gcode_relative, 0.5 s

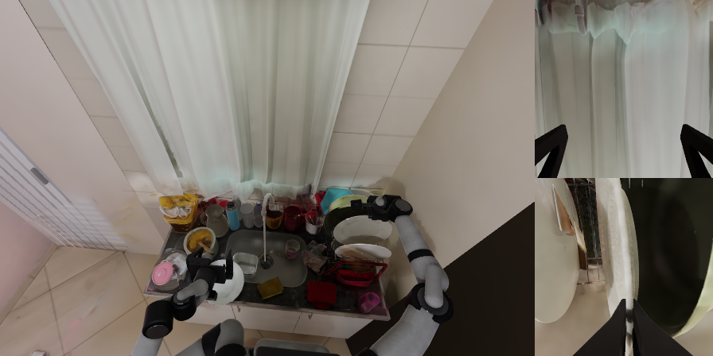R 546 -335 435, 19 0 -98, 98 -1 19, 4. L 274 250 555, 94 -2 -35, 1 100 -1, 89. Camera -64 71 1277, 68 4 -73, 8 -100 2

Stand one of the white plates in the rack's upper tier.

T1 G91 G1 X-1.4 Y0.0 Z-12.7 A0.0 B0.0 C0.0 S0.0
T2 G91 G1 X0.0 Y0.0 Z0.0 A0.0 B0.0 C0.0 S89.3
